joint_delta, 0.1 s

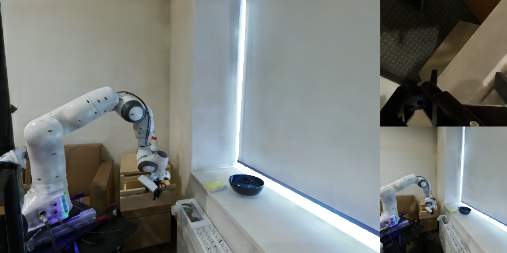R joints -31 60 21 -110 22 166 -38, 567 -44 -98, 11 38 -92, 7 92 39, 75. Camera -390 -822 528, 88 45 -12, 45 -89 2

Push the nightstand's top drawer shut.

R536562521585480506481501
